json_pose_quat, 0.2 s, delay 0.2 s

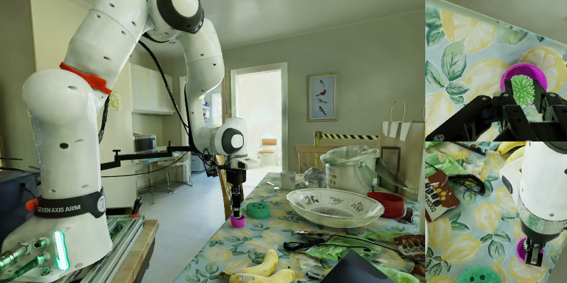R 407 288 56, -2 -2 -100, 16 99 -2, 27. Camera 278 -486 375, 6 100 -7, 100 -6 -3
{"arm": {"position": [0.407, 0.288, 0.056], "rotation": [0.007, -0.082, -0.997, 0.012], "gripper": 0.027}}

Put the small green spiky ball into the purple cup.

{"arm": {"position": [0.409, 0.292, 0.051], "rotation": [0.000, -0.082, -0.997, 0.002], "gripper": 0.000}}
